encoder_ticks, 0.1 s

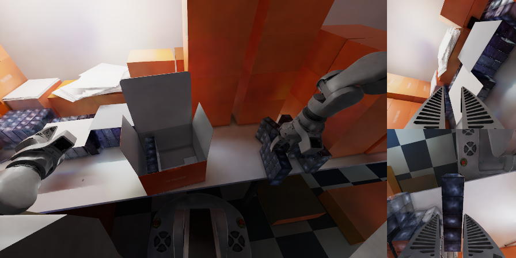R joints 58 -72 -155 -113 -43 35 41, 304 -347 144, 21 -1 -98, 6 100 0, 53. L joints 133 40 -29 -154 16 54 4, 270 503 284, 85 41 -34, -14 -44 -88, 36. Base. Head 0 44. Camera -116 25 682, 71 0 -70, 0 -100 -1
2713,1223,290,761,1556,2446,2509,53,3566,2508,1721,300,2230,2658,2093,36,0,0,2048,2048,2552

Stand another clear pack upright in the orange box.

2689,1235,294,766,1547,2425,2499,45,3566,2508,1721,300,2230,2658,2093,36,0,0,2048,2048,2551
